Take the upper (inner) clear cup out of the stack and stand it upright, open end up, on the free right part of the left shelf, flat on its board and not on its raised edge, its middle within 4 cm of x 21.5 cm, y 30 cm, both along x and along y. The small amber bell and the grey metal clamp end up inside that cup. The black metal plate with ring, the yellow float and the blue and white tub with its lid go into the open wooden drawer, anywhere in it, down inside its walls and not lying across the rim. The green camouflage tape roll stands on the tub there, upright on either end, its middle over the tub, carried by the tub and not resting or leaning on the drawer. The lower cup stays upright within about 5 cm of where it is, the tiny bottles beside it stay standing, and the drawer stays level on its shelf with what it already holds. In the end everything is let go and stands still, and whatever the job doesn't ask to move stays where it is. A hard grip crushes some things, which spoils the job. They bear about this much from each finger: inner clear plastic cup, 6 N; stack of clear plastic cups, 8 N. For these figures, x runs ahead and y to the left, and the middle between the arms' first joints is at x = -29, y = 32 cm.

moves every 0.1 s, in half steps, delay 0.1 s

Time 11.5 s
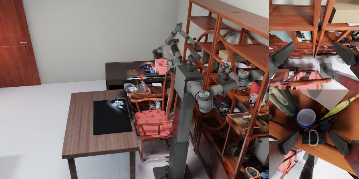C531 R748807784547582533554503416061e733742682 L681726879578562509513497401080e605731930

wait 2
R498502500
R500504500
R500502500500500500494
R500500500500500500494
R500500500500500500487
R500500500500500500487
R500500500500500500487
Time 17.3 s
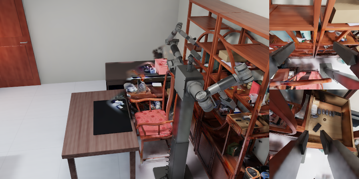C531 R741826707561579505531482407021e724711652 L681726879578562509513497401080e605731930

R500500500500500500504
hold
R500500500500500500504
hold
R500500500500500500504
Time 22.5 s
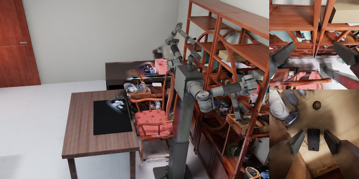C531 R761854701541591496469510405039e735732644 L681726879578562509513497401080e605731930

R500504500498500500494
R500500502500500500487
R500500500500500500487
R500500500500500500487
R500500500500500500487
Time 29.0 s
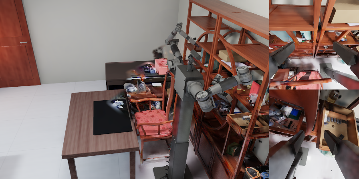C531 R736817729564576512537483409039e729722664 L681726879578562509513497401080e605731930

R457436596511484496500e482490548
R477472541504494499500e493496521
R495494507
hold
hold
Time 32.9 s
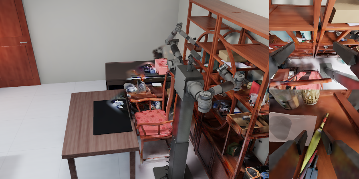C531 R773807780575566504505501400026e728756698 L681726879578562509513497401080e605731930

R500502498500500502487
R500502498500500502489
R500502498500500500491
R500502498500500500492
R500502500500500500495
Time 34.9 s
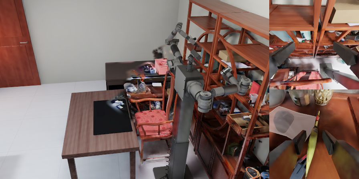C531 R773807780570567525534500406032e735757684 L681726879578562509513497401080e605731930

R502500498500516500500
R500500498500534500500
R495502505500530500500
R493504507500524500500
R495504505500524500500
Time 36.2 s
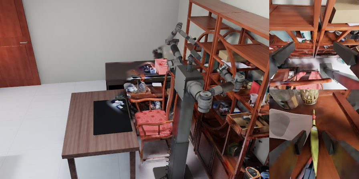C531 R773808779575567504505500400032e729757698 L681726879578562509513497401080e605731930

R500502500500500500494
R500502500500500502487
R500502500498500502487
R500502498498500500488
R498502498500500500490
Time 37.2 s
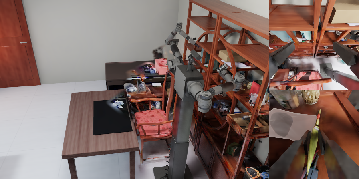C531 R773807780574567504505501400015e729757699 L681726879578562509513497401080e605731930

R500480500
R494480501
R488478500
R494484501
R492484501
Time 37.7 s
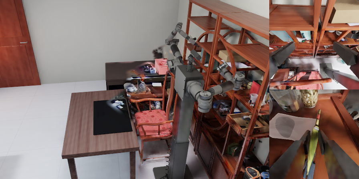C531 R772803779574567503505499400015e728755699 L681726879578562509513497401080e605731930

R488478498e500500500
R492484501e500504500
R495498503
hold
hold
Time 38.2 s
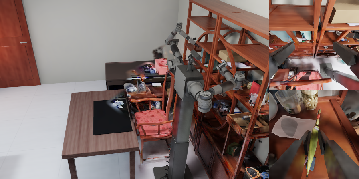C531 R770800779574567503505500400015e728754699 L681726879578562509513497401080e605731930

hold
R494496501502498502500e503496494
R473488502505494505500e506482485
R446478498507488505500e508464473
R423470488509484507500e510450461
R405472471507482509500e509438453
R391478448502480510500e506428446
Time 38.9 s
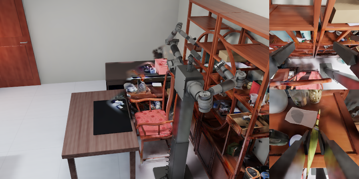C531 R755797778568572514514506401015e729746693 L681726879578562509513497401080e605731930

R380488425496480512500e501422439
R384498399492484511500e495422439
R395506382489486508500e491426440
R412512375485490508500e487432441
R435512383483496505500e485444453
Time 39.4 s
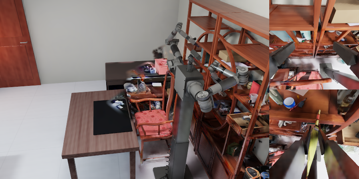C531 R723797754556580519529503404015e729728679 L681726879578562509513497401080e605731930

R454510404486498502500e487458464
R477504440492498499500e492474476
R493500479e498490488
hold
hold
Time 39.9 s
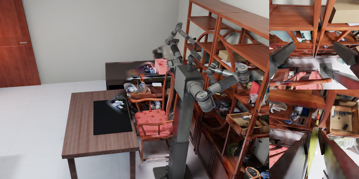C531 R714799737554583514531495405015e727720671 L681726879578562509513497401080e605731930

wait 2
R507510491500502502500e502500490
R523534471497506504500e504496474
R542562440493512503500e503492456
R552582411489516504500e503488440
R554592387489518508500e501486429
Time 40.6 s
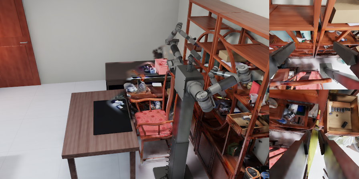C531 R720809729553585508525493403015e727719665 L681726879578562509513497401080e605731930

R548592374490520511500e498484423
R535580378492520511500e495486430
R523562392493518509500e493488444
R511534433495512505500e495494467
R504512472497506504500e498498486
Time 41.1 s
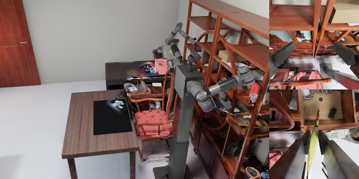C531 R729830701545589494511488401014e727716649 L681726879578562509513497401080e605731930

R501502494
hold
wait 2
R512504504503500496500e500500500
R542514515509498493500e503504496
R577524524514494488500e504506488
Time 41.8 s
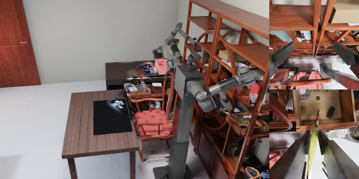C531 R731831700545589495510490401014e726716647 L681726879578562509513497401080e605731930

R607530525517492482500e506508487
R621532519517488480500e506510485
R623532505513484480500e507510483
R610530493507480481500e506510485
R592526484502480484500e504508486
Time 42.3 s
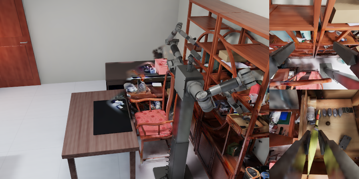C531 R761838706559579515523502403014e727717644 L681726879578562509513497401080e605731930

R566520480500484490500e504506488
R539514484499490494500e501504492
R513506492e500502498
hold
hold
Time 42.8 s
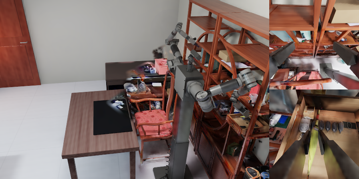C531 R773842704563574522533500406014e728719641 L681726879578562509513497401080e605731930

hold
hold
R500512500500500500490
R500524498
R498530500
R498528500
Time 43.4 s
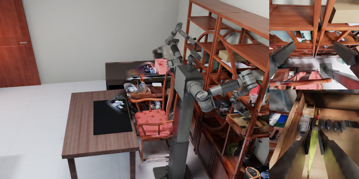C531 R773845704563574522533500406014e730721642 L681726879578562509513497401080e605731930

R498528500
R498524500
R498520500
R500518500
R500510500498500500514
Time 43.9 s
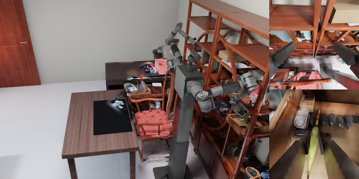C531 R773851704563574522533500406014e733727642 L681726879578562509513497401080e605731930

R498504500498500500514
R500500502500500500505
hold
hold
hold
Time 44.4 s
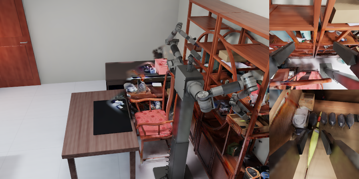C531 R773851704563574522533500405027e733727643 L681726879578562509513497401080e605731930

R496488499
R492478499
R492472499500500500533
R492470499500500500533
R492470499500500498513
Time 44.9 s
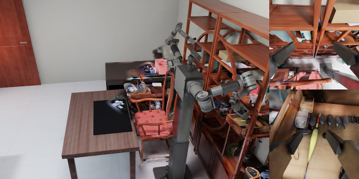C531 R772848703563575521532499405053e731724643 L681726879578562509513497401080e605731930

R494470499
R496484499
R500494500
hold
hold
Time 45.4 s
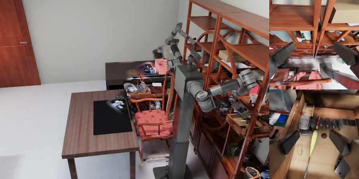C531 R771843703564574521532499405060e729720642 L681726879578562509513497401080e605731930

hold
R494496499e497496495
R477484494497504504500e491488494
R455474487493510509500e485476494
R438462484490512511500e479468493
R424456480488510510500e475466492
R417456477486506512500e473466492
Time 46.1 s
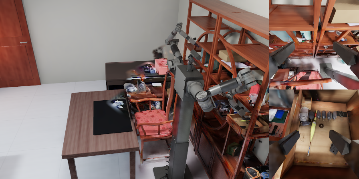C531 R759838699559580511525495403060e726715641 L681726879578562509513497401080e605731930

R417462475484504514500e475468492
R435468478486502510500e479474495
R458478485493500507500e486484496
R486490496e494494497
hold
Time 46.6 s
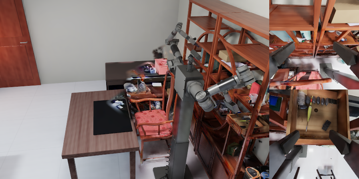C531 R742830693551586501523487404060e721709639 L681726879578562509513497401080e605731930

hold
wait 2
R497496520502496498500e502502510
R492480574509486495500e508506526
R481458635515474494500e514512541
R464436681522464491500e516516551
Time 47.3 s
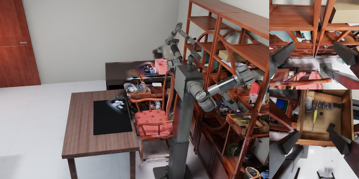C531 R741827704553584508530490405060e721709642 L681726879578562509513497401080e605731930

R442418703528460490500e517518561
R424408699530460492500e515518561
R420406674527464494500e511518556
R428418635523472496500e509514546
R453450578514484498500e504508529
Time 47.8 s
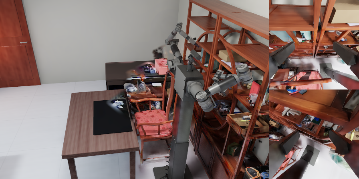C531 R725804751550574545560507420060e725714655 L681726879578562509513497401080e605731930

R479480531506494499500e502504510
R495496505
hold
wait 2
R509498518502498500500e508512503
R537494560503494494500e521536520
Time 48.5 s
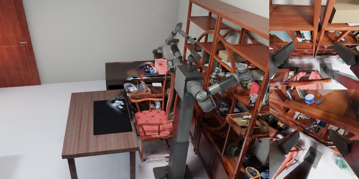C531 R722800759549571551564510424060e726716660 L681726879578562509513497401080e605731930

R569494600504490488500e532564541
R591502619504490485500e536584554
R602514611502494484500e534592556
R588526583498498488500e525582548
R559522548497500493500e513554532
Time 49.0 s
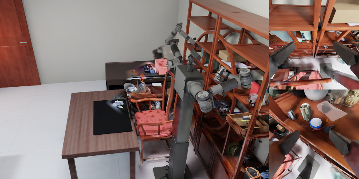C531 R744799784555562556571502429060e733731669 L681726879578562509513497401080e605731930

R517514519e506524515
R503504505
hold
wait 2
R510514512e501512508
R534538532e504532523
